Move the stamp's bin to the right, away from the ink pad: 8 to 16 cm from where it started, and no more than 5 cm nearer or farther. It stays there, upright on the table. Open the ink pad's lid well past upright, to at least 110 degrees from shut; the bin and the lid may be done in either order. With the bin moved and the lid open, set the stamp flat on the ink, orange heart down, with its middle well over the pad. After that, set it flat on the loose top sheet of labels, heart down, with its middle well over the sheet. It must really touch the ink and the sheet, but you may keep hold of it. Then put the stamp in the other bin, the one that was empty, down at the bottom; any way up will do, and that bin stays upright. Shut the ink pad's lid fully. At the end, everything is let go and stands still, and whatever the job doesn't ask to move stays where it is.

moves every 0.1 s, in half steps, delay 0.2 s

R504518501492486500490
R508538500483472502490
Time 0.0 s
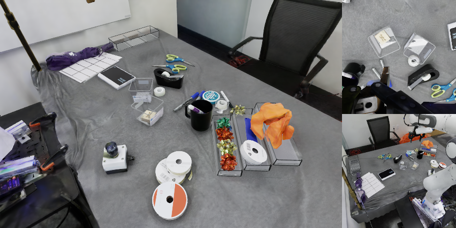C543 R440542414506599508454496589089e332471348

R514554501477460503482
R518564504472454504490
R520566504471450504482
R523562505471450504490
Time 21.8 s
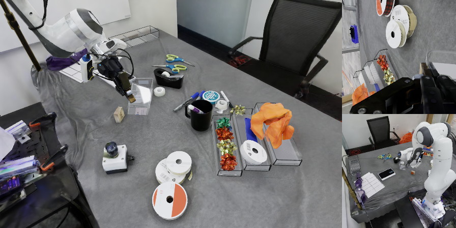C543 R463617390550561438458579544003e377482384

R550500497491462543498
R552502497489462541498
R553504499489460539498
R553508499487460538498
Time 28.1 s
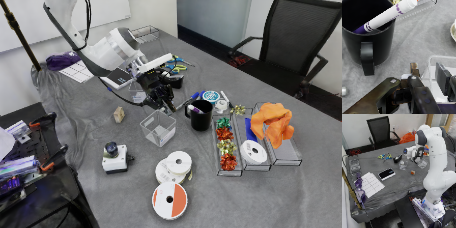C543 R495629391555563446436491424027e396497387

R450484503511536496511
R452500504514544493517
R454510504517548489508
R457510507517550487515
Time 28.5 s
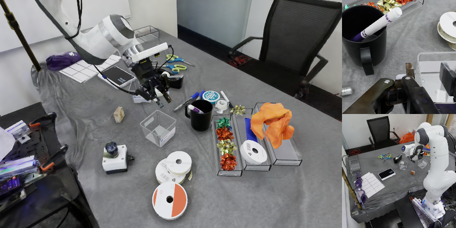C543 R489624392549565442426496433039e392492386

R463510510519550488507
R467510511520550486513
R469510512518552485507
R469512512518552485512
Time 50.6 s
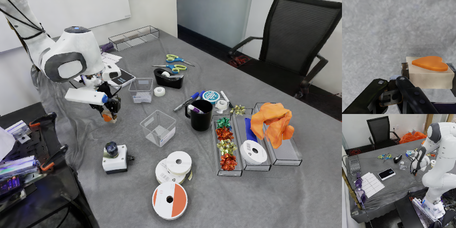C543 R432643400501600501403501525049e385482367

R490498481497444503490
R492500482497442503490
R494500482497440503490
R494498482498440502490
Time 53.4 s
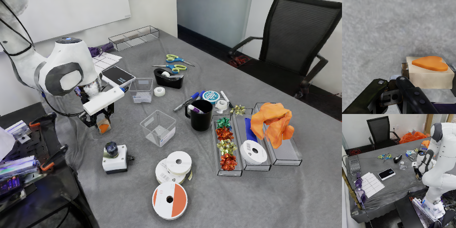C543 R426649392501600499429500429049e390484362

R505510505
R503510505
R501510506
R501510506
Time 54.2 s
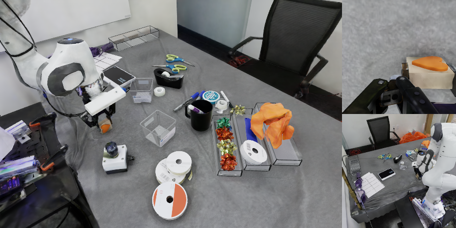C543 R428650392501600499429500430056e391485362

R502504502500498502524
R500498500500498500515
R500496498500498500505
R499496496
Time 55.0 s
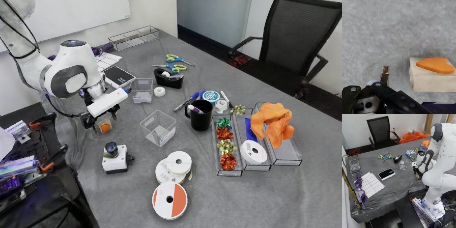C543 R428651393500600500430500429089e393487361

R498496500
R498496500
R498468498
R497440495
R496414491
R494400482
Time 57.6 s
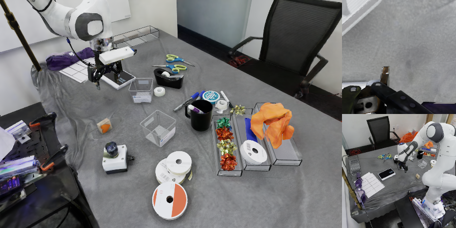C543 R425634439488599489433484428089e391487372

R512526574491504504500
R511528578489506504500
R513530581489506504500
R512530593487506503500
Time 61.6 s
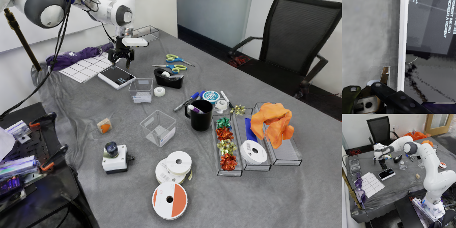C543 R425647495475593474436464432089e401533412

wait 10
R497504495
R495510493
R495512493
R497514493
R497516495
R498516500
R500516502
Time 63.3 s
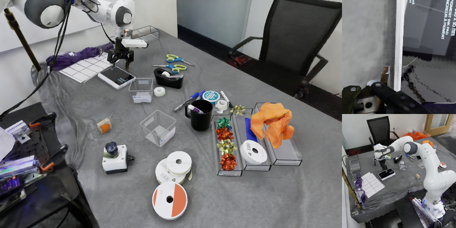C543 R424648493475593473436463432089e401533412

R503518507
R504520509
R504522509
R506524510
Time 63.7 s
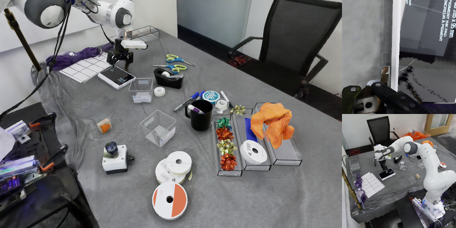C543 R423649492474592472437462433089e401533411

R506526510
R506528510505504497500
R506528510505504497500
R508528510
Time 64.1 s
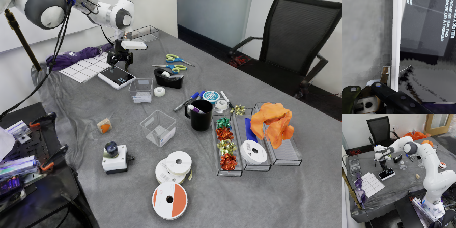C543 R423651492474592472437462433089e402533411

R508528510
R508528510
R508528512
R508524512
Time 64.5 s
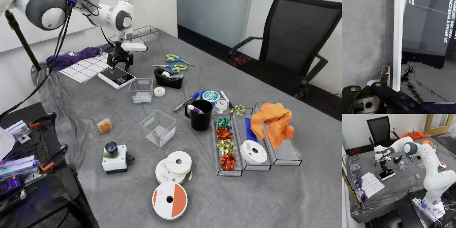C543 R423653492474592472436462433089e402534412

R510522512
R500500500500500500500
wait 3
R497500497
R493500494
R492500492
R492500490
R493500492
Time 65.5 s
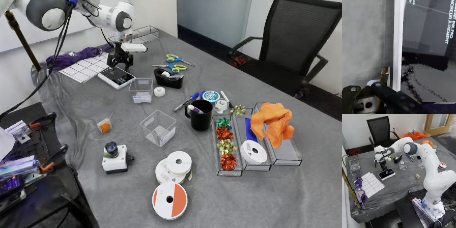C543 R422653491474592472437462433089e402534411

R497500493
R499500496
hold
hold
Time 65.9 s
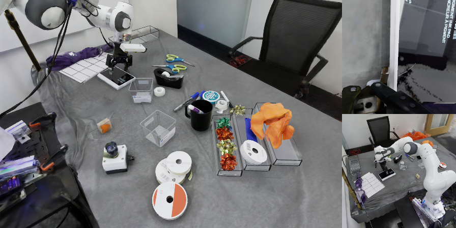C543 R422653491474592471437461433089e402534411

hold
R500498500
R498494500
R498488500
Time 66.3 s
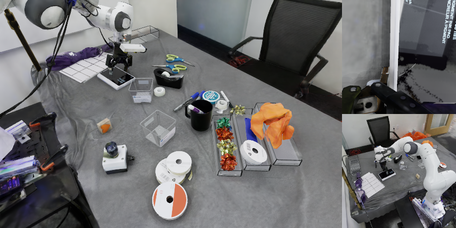C543 R422653490474592471437461433089e402533411

R496484499502500498500
R496480499
R494476499504500499500
R492472498
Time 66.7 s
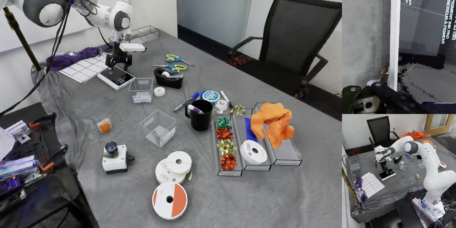C543 R422651490475593472436463433089e402531410

R491470496504502499500
R487466495
R485464495
R485466495
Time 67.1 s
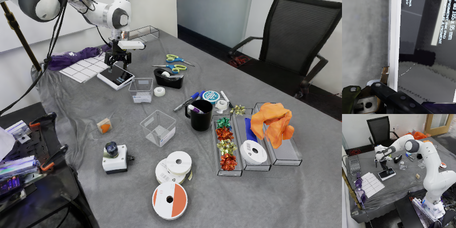C543 R422648489477594473435465432089e402527408

R486470497
R496480507
R508488520
R511504525
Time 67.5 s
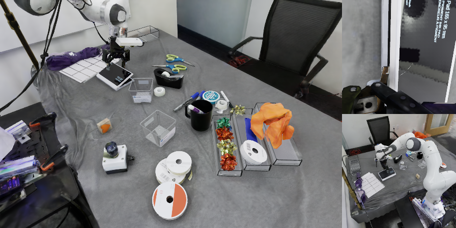C543 R421644488477594473435465432089e402523407

R511516525
R509520524
R505528522
R504530519
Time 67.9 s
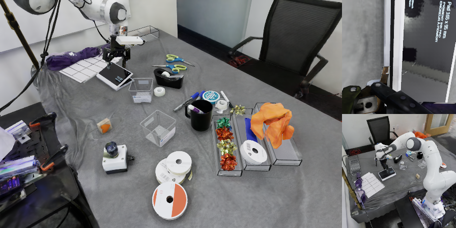C543 R422643489477594474435466433089e402523407

R502532517
R502532517
R504532519
R505532522
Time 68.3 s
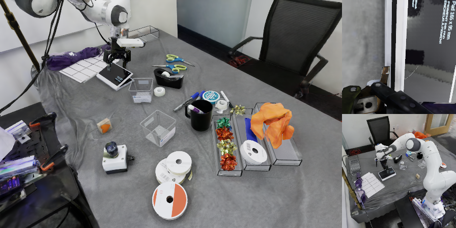C543 R421646488476593474435464433089e402525407

R505526522
R507522524
R507516524
R509514524
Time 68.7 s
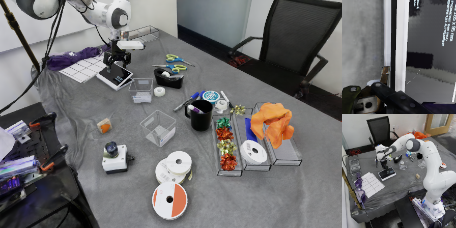C543 R421648488475593474435464433089e402526407

R509514523
R509514523
R510512521
R511508517
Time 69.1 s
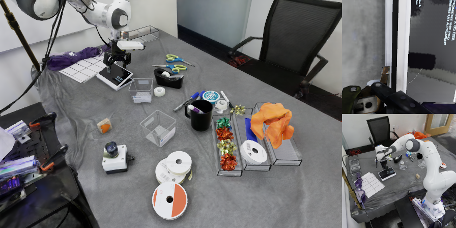C543 R421649488476593474435464433089e402526408

R512502511
R510496502
R507494497
R501494494
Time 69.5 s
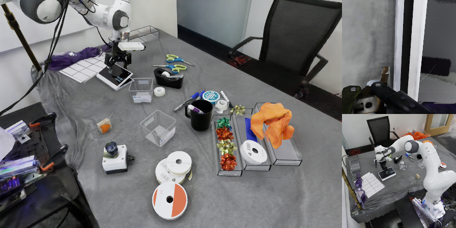C543 R421651491476594475435465433089e402529410

R497494493
R497496493
R497496495
R497496497
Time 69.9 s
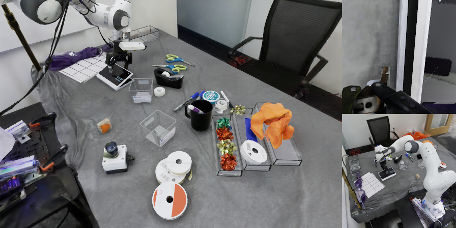C543 R422651491476594474435465432089e402530410

R498496498
R498496498
R498496498
R498496498
R498496498
R498496498
R498496498
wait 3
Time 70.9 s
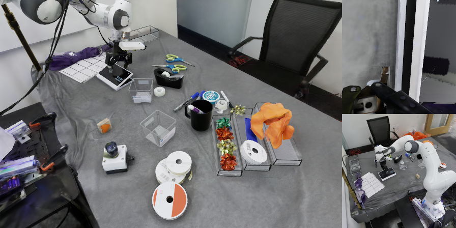C543 R422650491476594474435465432089e402529410

hold
hold
hold
hold
hold
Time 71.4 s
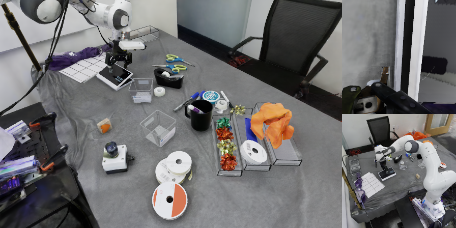C543 R422650491476594474436465432089e402529409

hold
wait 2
R491502494
R483502484
R480502481
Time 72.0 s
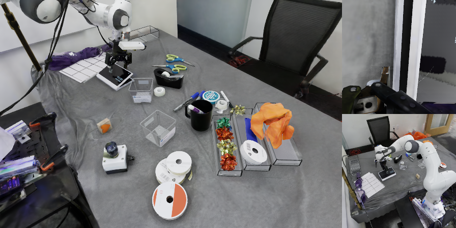C543 R422650490476593474436464432089e402529409

R480500481
R487500487
R491500494
R495492497503504495500
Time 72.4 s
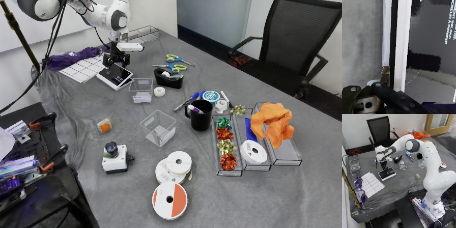C543 R419650487475593473437463432089e402526408

R494482499503504495500
R491470496503504495500
R491460494503504497500
R488450491503504497500
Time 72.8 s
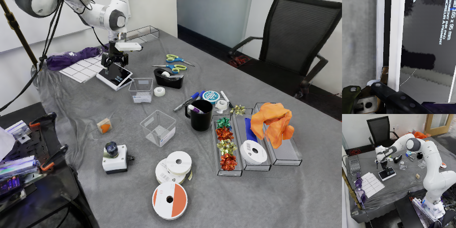C543 R418648486476593473437464431089e402523406

R484442488503504497500
R479438483503506497500
R474436480505506497500
R469436475505506497500
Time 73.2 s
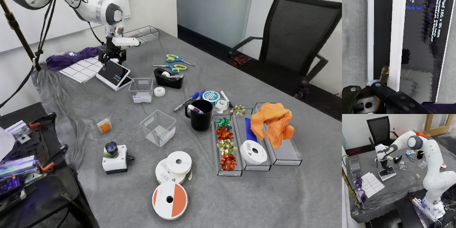C543 R417642485478594474437465430089e401517403

R467438472505506497500
R455446461508506493500
R445452453512508490500
R433464440515508489500
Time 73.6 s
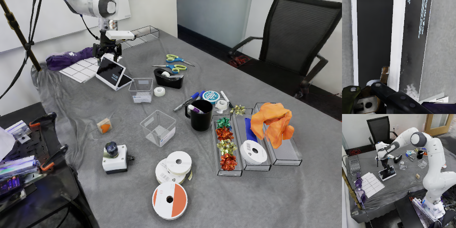C543 R413633481479594475437467430089e399508398

R428472429516506485500
R439478435513506487500
R440490436513506487500
R447496443515508487500
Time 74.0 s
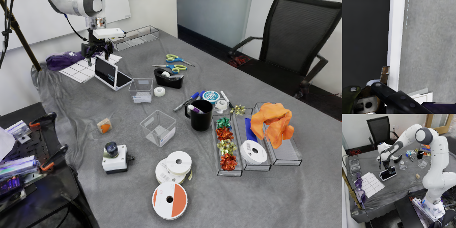C543 R405628474484597480435475428089e393496391

R452500448515508487500
R463498463512508490500
R472498471510508490500
R479498483510506492500
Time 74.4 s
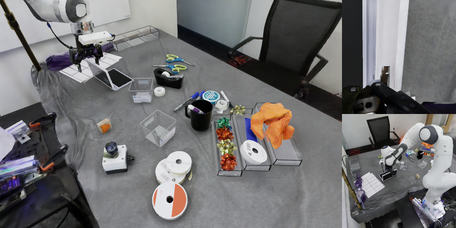C543 R396629465489598486434482427089e386488385

R482500490510506492500
R487500495510506494500
R490500500510506494500
R495498505510506494500
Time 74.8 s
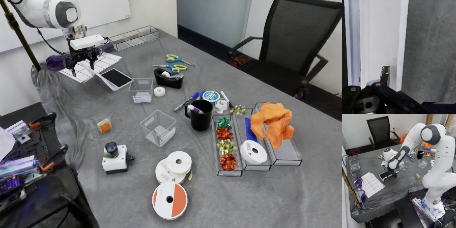C543 R392631459492599488433486427089e381484383

R499498506510506494500
R499498506510504494500
R499500506508504493500
R502498509507504495500
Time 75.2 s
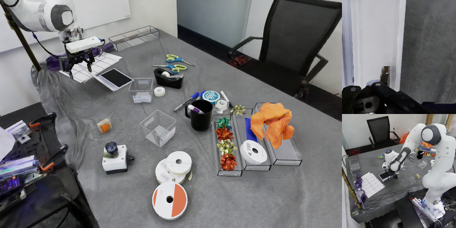C543 R389632457493599490433488427089e379483383

R505496513507506495500
R508492518507506495500
R512492521507506495500
R512492521505504497500
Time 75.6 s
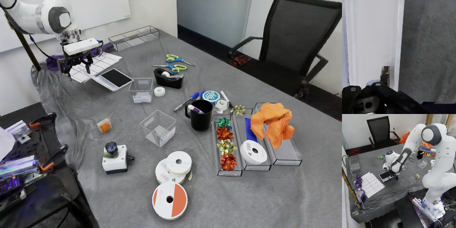C543 R388633456494599491433489427089e378482382

R512492521505504497500
R511494517505504497500
R509496514
R506498510
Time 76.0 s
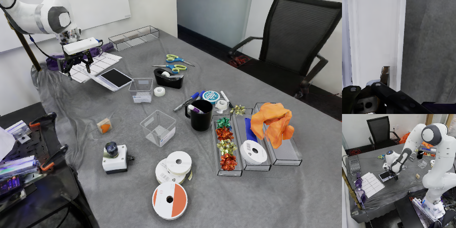C543 R389632457495600493432491428089e378482382

R503500507
R499500504
R497502503
R496502501
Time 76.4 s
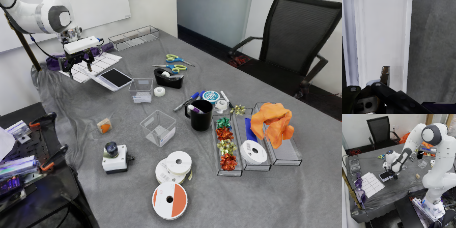C543 R390631458496600494431493428089e378482382

R496502501
R498502502
hold
hold
hold
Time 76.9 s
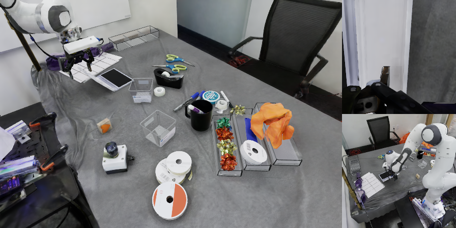C543 R389631458496600494431493428089e377482382

R502472502
R503444505
R506434481491498494500
R513432452485496484500
R518452418475496474492
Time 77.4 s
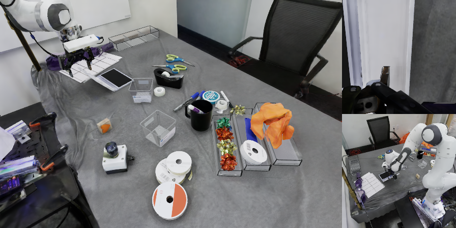C543 R390628460496600494430493429089e375480382

R517470393470496469492
R513484403473498472494
R516492401472498469500
R521496396470498467500
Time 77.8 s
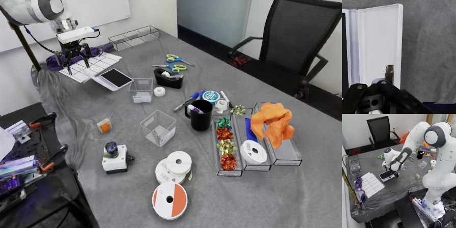C543 R392623451508598483430493428081e367477379

R519496414475500472500
R524502411474500470495
R531506406470500467495
R525506422475500474495
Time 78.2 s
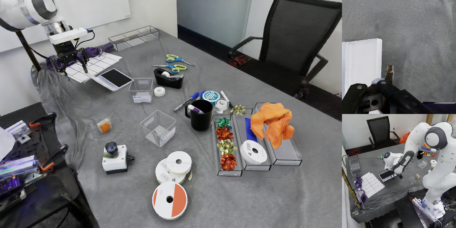C543 R395623441520594473430494429081e363475379

R525514422475500474500
R528520418472500471500
R521520431477502476500
R522528429475502476500
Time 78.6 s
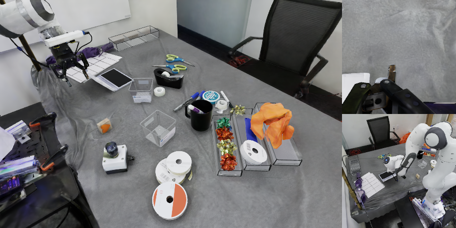C543 R400623430535585462430497429075e363476380

R527532424471502473500
R522528437474502478500
R526536438474502478500
R535538436473502476500
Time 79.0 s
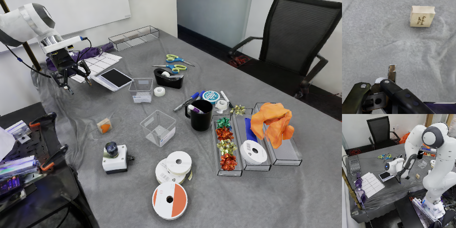C543 R405627418548572451429498429075e369479384

R530534447476500478500
R532542448474502478500
R534544450474502478500
R535544452474502478500
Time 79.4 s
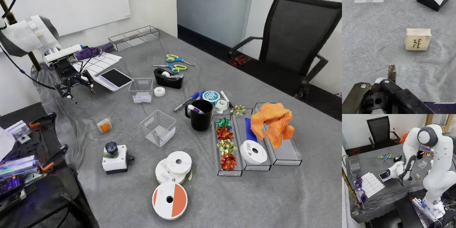C543 R411631410557560443430500429075e377486391

R521536468481502485500
R516532473484502488500
R515526477486502489500
R517520477486502489500
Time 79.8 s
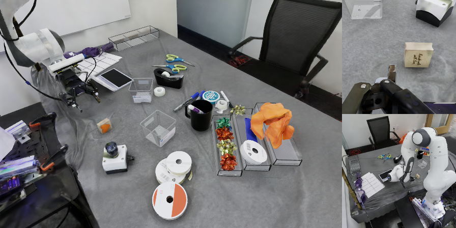C543 R416636404562548438429500429075e384493398

R513520476486502489500
R511518480488500491500
R506516481489500494500
R506514483489500494500
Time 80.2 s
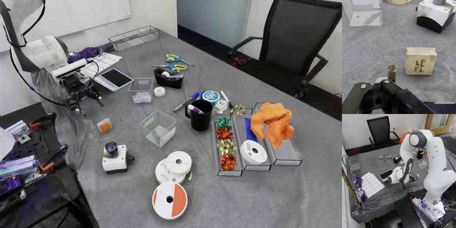C543 R419638401565541436429501429075e387499401

R506512483489502494500
R506512483491502494500
R503510486493502496500
R498508489494502499500
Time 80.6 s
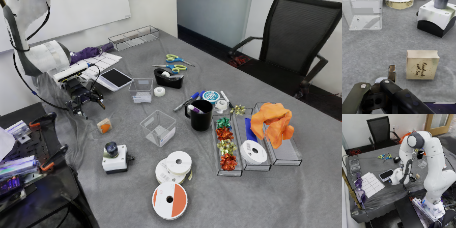C543 R421640399566536435430501429075e388502404

R496504491
R495502493
R493500492
R493500492
